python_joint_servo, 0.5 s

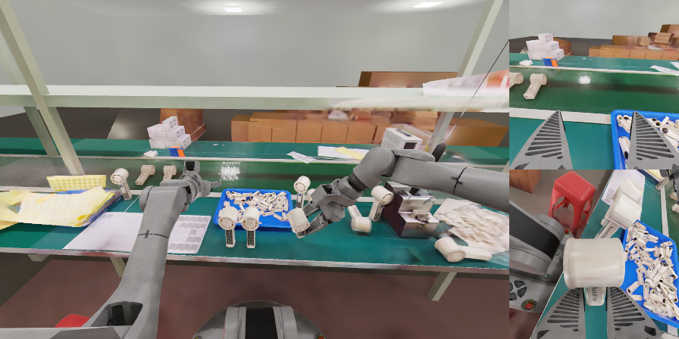R joints -28 -65 -68 -97 11 -1 59, 298 -146 94, 18 53 -83, 90 26 35, 40. L joints 68 0 0 -101 -1 54 -1, 513 221 145, 90 -2 -44, -2 -100 2, 119. Base. Camera -240 26 605, 89 -2 -46, -2 -100 0
right.servo_j([-0.483, -1.132, -1.188, -1.697, 0.190, -0.014, 1.028])
right.gripper.move(0.040)
left.servo_j([1.183, -0.003, -0.002, -1.770, -0.015, 0.945, -0.011])
left.gripper.move(0.119)
base.move(0.000, 0.000, 0.000)

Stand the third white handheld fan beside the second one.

right.servo_j([-0.552, -0.928, -1.139, -1.480, 0.563, -0.267, 1.008])
right.gripper.move(0.025)
